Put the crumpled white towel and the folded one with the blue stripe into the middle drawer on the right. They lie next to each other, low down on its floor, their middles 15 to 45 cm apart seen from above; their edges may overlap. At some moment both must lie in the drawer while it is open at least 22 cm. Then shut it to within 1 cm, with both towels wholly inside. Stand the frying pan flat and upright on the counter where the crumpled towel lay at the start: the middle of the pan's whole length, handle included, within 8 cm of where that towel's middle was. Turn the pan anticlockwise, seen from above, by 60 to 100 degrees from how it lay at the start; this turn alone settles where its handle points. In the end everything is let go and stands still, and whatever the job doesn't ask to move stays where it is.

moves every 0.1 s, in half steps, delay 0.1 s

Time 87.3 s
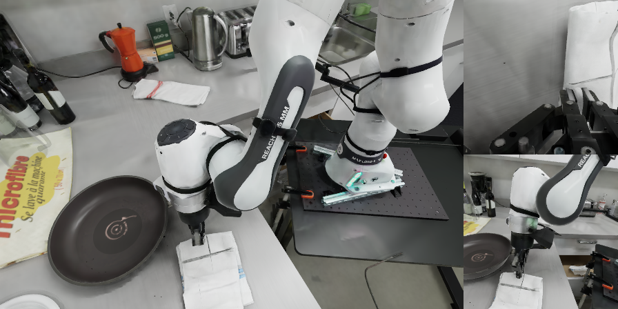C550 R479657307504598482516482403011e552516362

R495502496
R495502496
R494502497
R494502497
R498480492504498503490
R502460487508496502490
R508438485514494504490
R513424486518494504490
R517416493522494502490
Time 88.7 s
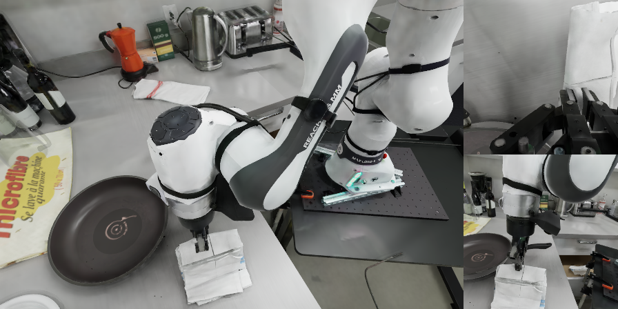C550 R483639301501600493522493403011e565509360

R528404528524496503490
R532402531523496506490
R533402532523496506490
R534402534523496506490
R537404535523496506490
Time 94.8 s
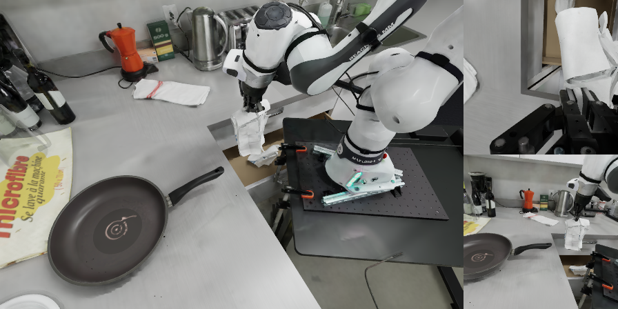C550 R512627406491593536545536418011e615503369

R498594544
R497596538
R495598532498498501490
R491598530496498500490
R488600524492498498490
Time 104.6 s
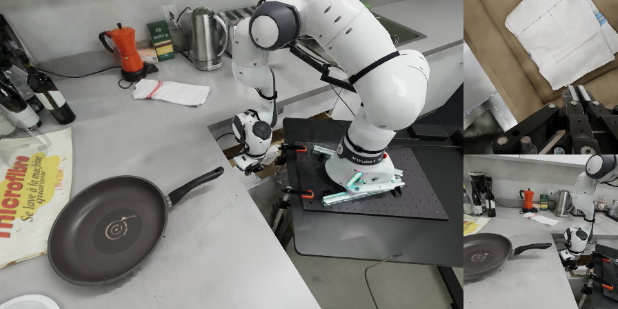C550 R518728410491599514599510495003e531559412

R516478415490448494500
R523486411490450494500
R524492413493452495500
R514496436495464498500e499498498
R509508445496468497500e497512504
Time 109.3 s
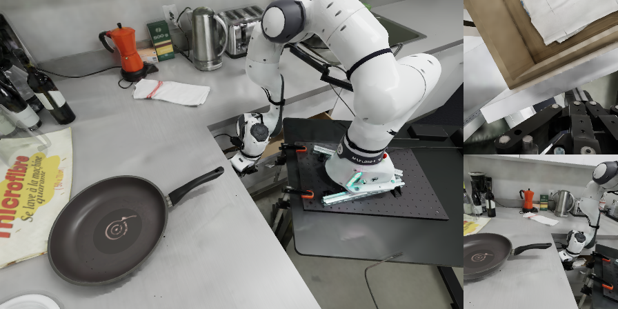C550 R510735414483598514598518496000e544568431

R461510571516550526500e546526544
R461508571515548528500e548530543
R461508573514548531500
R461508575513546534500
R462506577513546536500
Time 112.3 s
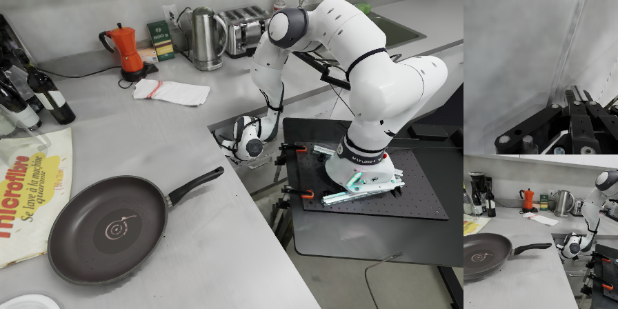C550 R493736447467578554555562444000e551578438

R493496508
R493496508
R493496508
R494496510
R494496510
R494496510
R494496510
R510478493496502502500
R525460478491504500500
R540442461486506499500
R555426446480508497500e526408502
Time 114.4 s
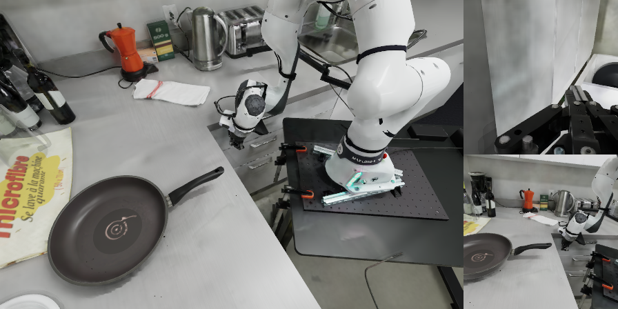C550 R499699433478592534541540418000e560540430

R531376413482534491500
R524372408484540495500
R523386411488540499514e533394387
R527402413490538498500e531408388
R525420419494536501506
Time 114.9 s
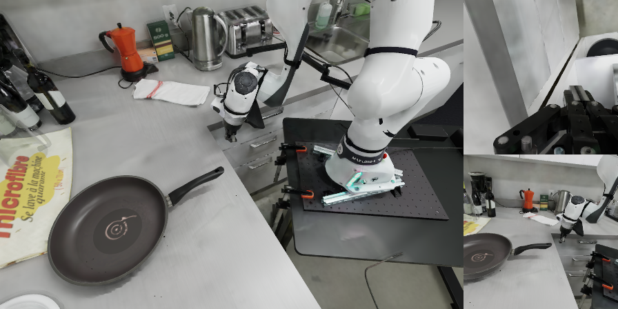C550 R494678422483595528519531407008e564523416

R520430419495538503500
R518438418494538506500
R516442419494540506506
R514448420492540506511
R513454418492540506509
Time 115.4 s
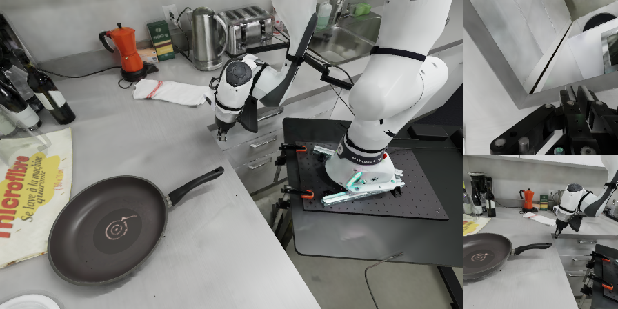C550 R487664409482595527494526404014e567513402

R511460417490540507508
R509466418490540507505
R510470420490540507508
R508474421490542507505
R508476421489542508509
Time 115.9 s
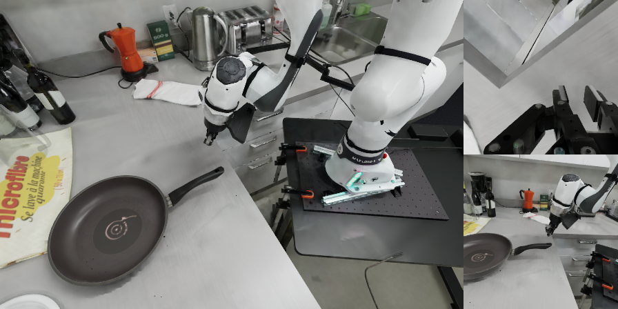C550 R479654394478594525468517407028e568509392

R506478422488542507505
R504478423486540507508
R503478424486540507500
R503480424486540507509
R504482423486540507505
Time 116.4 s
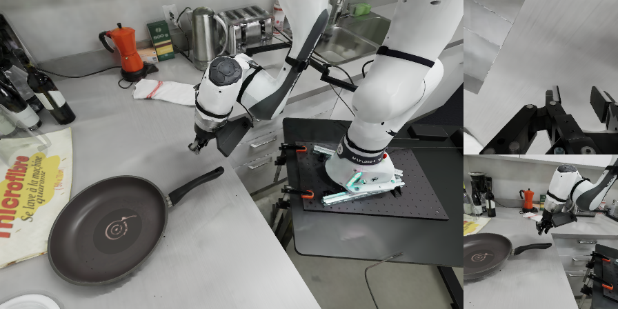C550 R472647379473594521445503417040e569507385

R506484422483540507509
R508486421482540505505
R512486421481540503508
R514488420481540503500e512492459
R517490421481540503508
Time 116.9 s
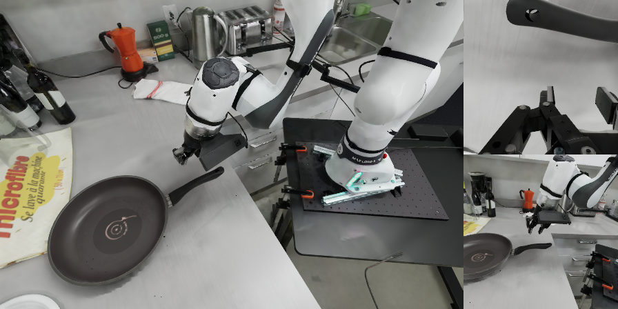C550 R467641362469594516427487433052e570506380

R519490420481540503500
R521490423480540504508
R521490425479540502500
R524494426478540501508
R529496426477540499500
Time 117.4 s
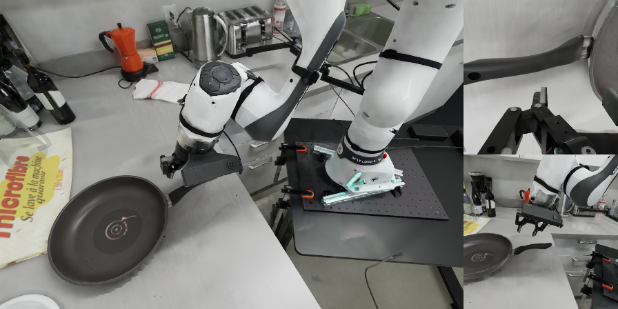C550 R464635344465593510415472455063e571506374

R532504449485530497500
R533508455486526496500
R532510463486524496500
R532510463486524496500
R532512471490520494500
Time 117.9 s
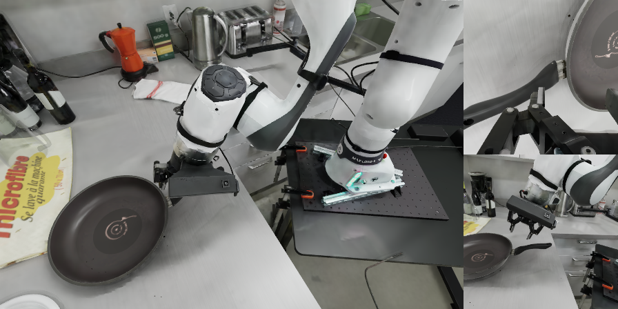C550 R463631332462592505410464474068e572505371

R532514479492516493507
R532516483494514492507
R532518488494514492505
R533518489495512491500
R533518489495512491500
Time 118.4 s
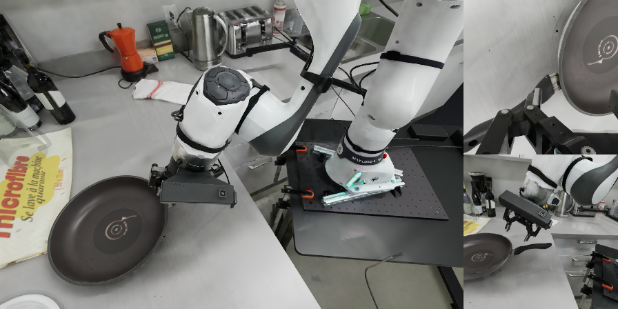C550 R463629326461592502409461484075e572505370

R531518490496510493500
R531520490496510493500
R532522497498508492500
R531524504500506491500
R532524508502504490500
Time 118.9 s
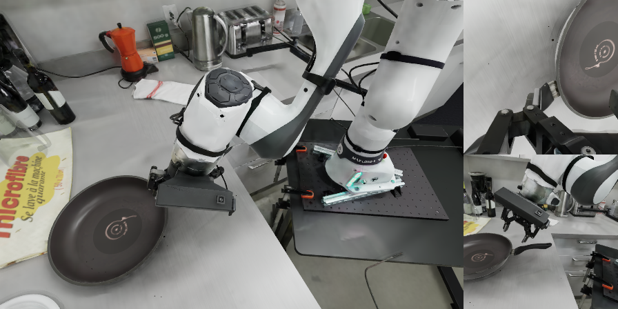C550 R463628322460592501409460490075e572505370

R531524511502504490500
R531526511502502490500
R531526511502502490500
R531526511502502492500
R526522511502500492500
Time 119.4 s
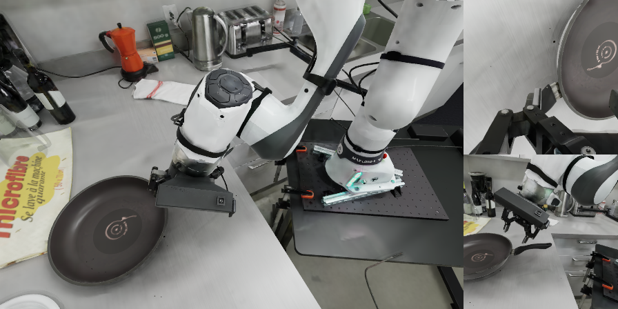C550 R465629322461592500408461492075e572505370

R516514512504500495500
R507504510
R501498506
R497496504
R497496504
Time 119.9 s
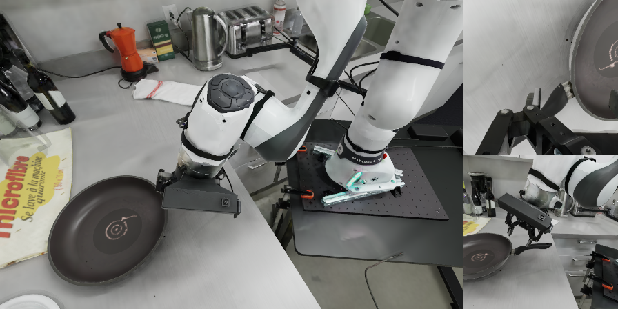C550 R468632323464593502407464492075e572505370

R498496501
hold
hold
hold
hold
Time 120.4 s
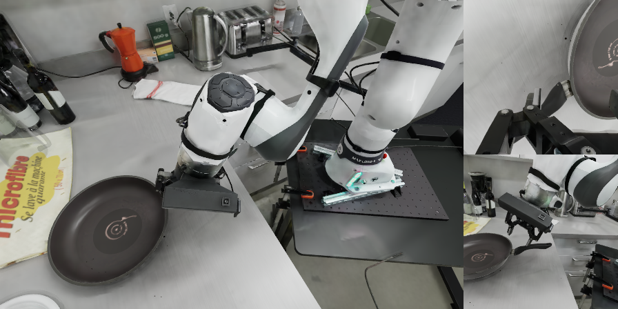C550 R467631324463593502407464491075e572505370

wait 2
R486526494496502502492
R473550487495504503492
R459574479493506504486
R447592469488508502492
R440602464487508500486
R437608463487508500492e377570490
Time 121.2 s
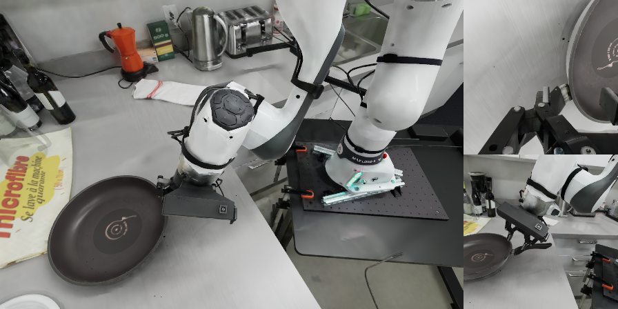C550 R464638323460592503409460492057e564509372

R441606466488508499491e400564444
R445600466489506501500
R451590467493504504500
R458584472495502503500e445552409
R463582481
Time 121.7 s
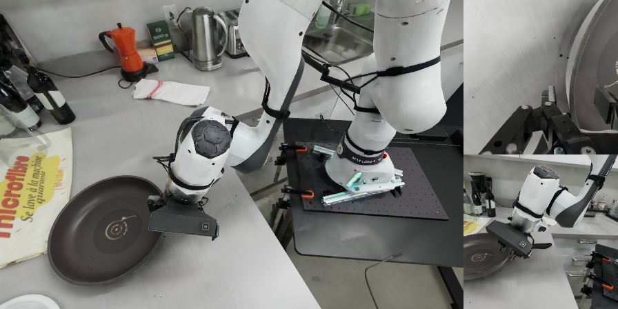C550 R455652320460591501409460496047e550517366

R466584487
R475570491
R483554493
R491540491495502498460
R495530491495502498460
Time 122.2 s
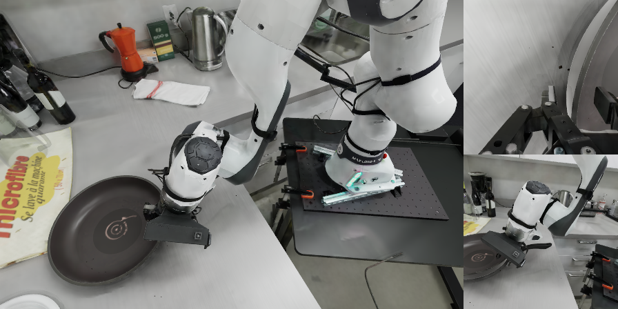C550 R451660319459591500409459496045e544523358

R498526492495502498460
R499526494497502499466
R500526496497502499476
R500520496497502499485
R495510496498500501494
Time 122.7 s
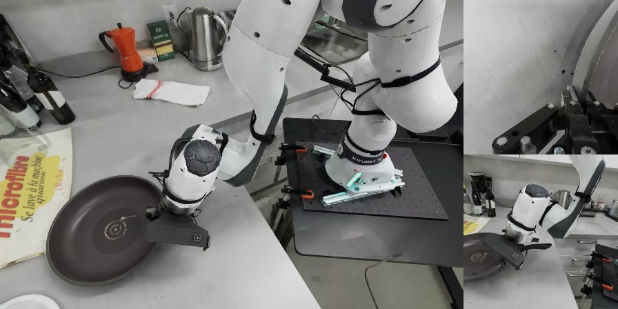C550 R451663319459591500409459498006e543524357

R498504496500500500494
R498504496500500500495
R499504498
R499504498
R499504498
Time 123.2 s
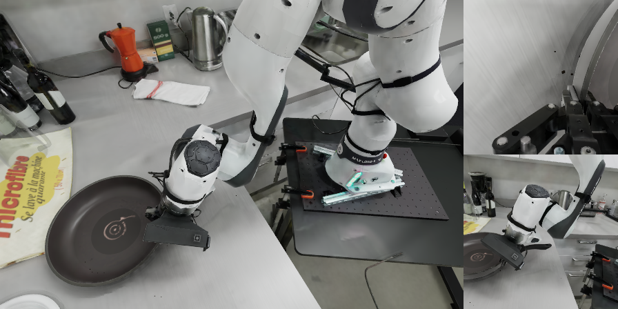C550 R451663319459591500409459498006e543524356

R499504498
R499482498
R499458498
R499436498
R500414500e551452516
R500416504e552452513
R503422510505496504494
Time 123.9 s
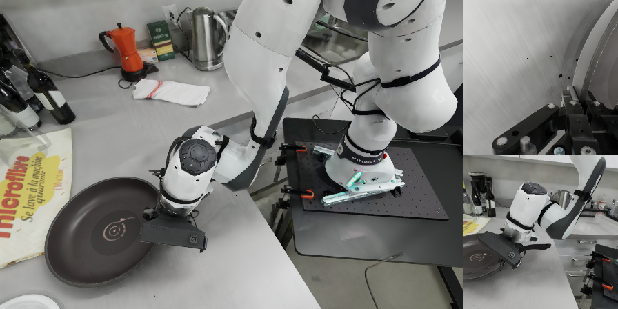C550 R450661317461592498408461501006e543524357

R506430511505494504494
R505438513505496504494
R503442514505496504494
R502442512505496504494
R500442509503496505494
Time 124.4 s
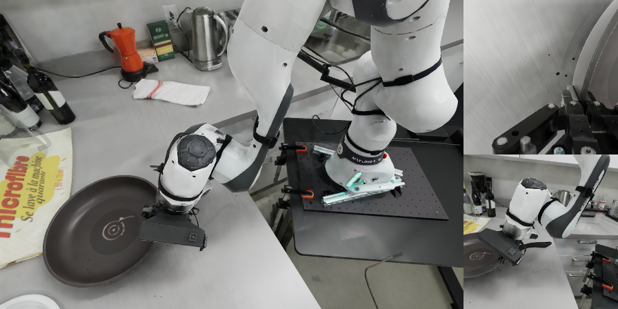C550 R451659317462592499407462500006e546522357

R496446505501498506494
R494454501501498506494
R493470499
R493486499
R495502498
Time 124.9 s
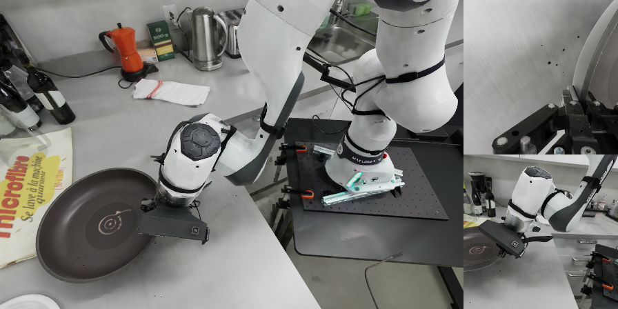C550 R451651318460592500409460498006e550518358

R495508498
R495510498
R494508497
R494508497
R494508497
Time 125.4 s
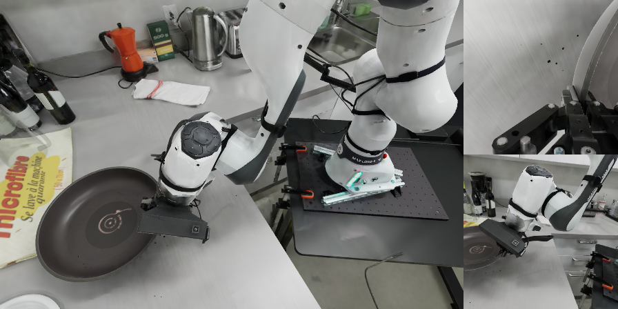C550 R452651319460592500408460498006e551518358

R493506495
R491502496
R490500494
R491498496
R494498497
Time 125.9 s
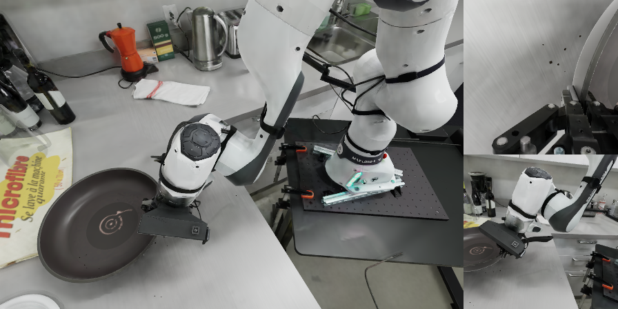C550 R451652319460592500408460498006e550518358

R496498497
hold
hold
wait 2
R523498497498490501494
R547496495498478501494
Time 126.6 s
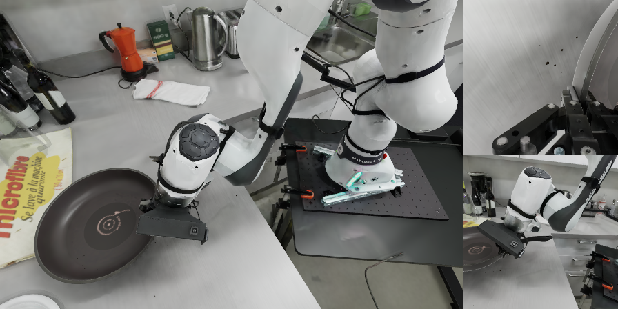C550 R451652318459591500409459497006e550518358

R574492495497464499494
R595488500499456498494
R607482505501450497494
R609476505502448499494
R608474504503448501494
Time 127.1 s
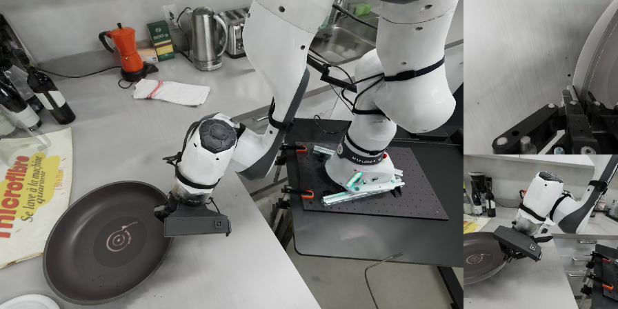C550 R461654315461592489411460477006e551517361

R606474503501448502494
R601476498501448502494
R595478495499446503494
R583482490499448503494
R574484486499450503494
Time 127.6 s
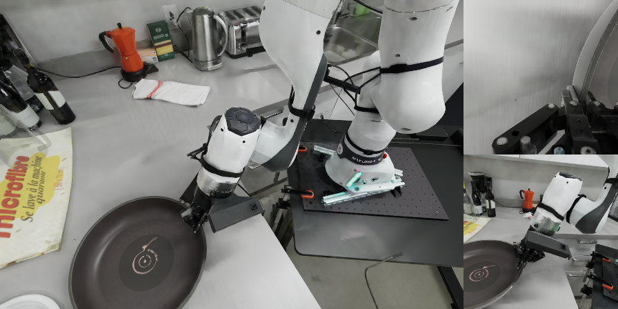C550 R477653313468592478424461448006e555513369

R561486479497450504494
R554490469496450502494
R542498460498450501494
R535504450497450499494
R523508436495448498494
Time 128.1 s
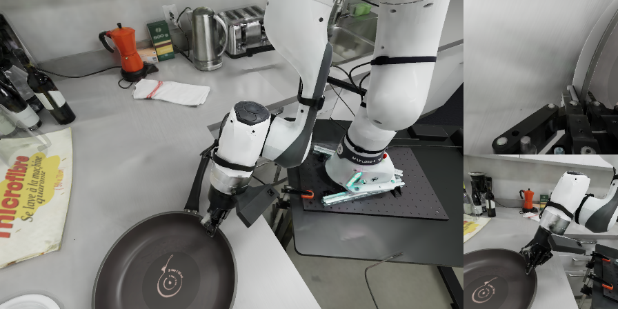C550 R487652310475592470445461426006e556513380

R513510425493448499494
R499512412492448498494e431564553
R490516404490448498494
R488520409489456497494
R490522413488462495494
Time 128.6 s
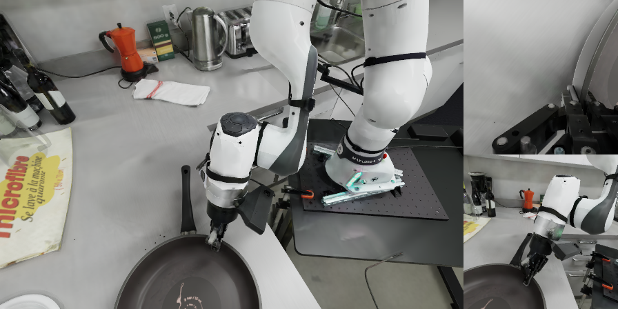C550 R489655301486593466472463411006e548521388

R494532424490472494494
R497538431491478496494
R500538445492486498494
R505538459492492498494
R507524467494494497494
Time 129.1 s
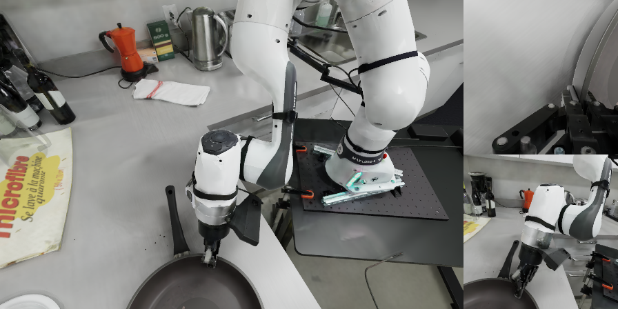C550 R487661293492592463484462409006e538530390

R507510471493496499494
R512508476495496498495e491508487
R515506476495496498495
R516506478495496498540
R516508478495498498540
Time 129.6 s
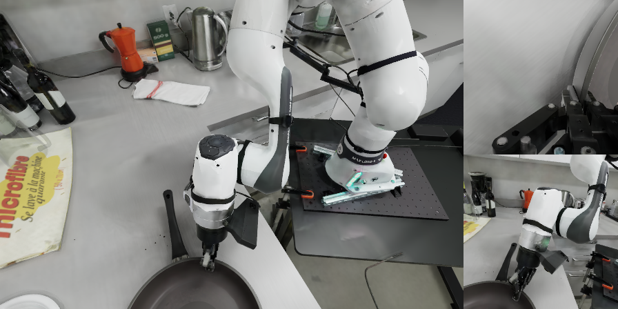C550 R485662292492592462485461409007e536532389

R516508483496498497539
R519514492500498496530
R517516502503500494521
R511514508503500494511
R507512512
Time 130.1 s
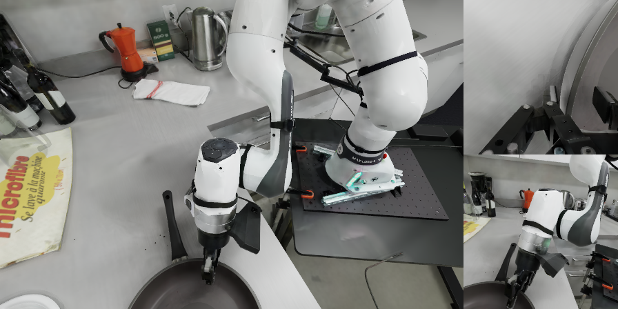C550 R487662288492591459487458410046e536532387

R507508512
R506506511
R504502507
R503500505
R501496502
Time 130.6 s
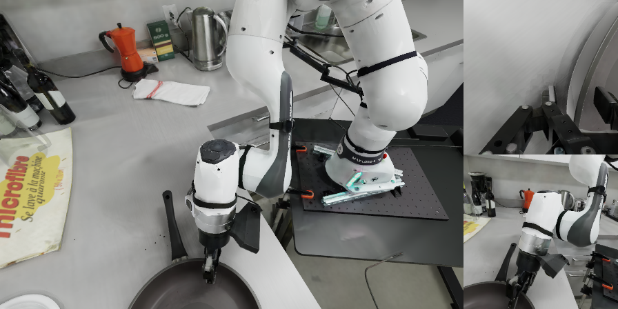C550 R487664289494591460486459410046e535533388

R502496499
R502496499
R503470510
R505446522
R508420536500500500505
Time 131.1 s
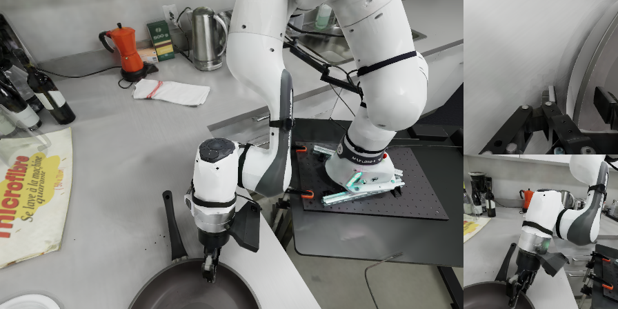C550 R487662289495591460486459410046e537532390

R510406549501502502505
R512396561504502503519
R515390567506500503515
R516398564506500503523
R516410560506500503514
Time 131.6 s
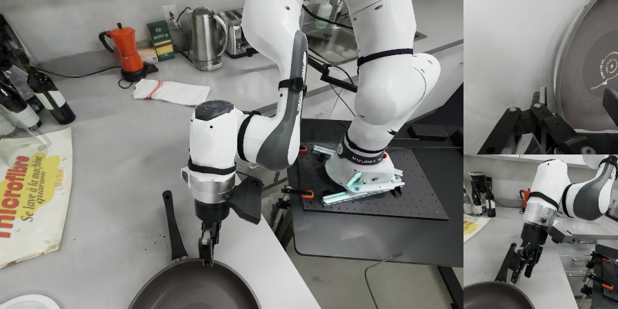C550 R488643296495590458486457411065e548526403

R513446541506500503511e567460516
R509476525e539470497
R502496512
R498504505
R494502506
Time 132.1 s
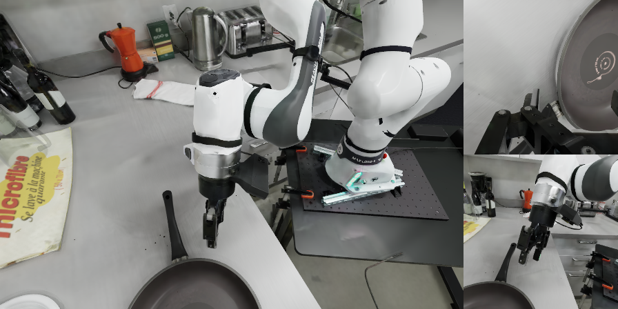C550 R490633302496591458486458410078e558522409

R491500505
R490500503
R492498502
R493498499
R494498497
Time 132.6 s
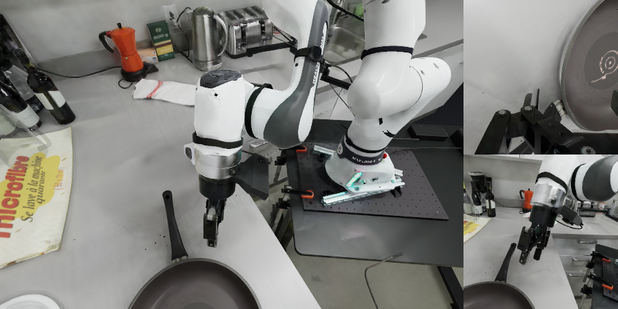C550 R490634303495592461486460409078e559521408

R495498496
R497498495
R499500494
R500500496
hold
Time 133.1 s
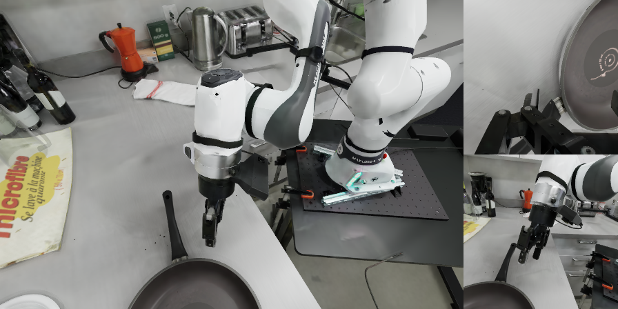C550 R489633303494592461487460409078e559520407

hold
hold
hold
hold
hold
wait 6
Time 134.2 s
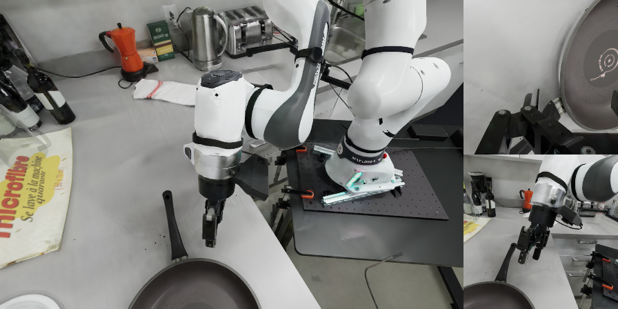C550 R490634302494592460487460409078e559520407

hold
hold
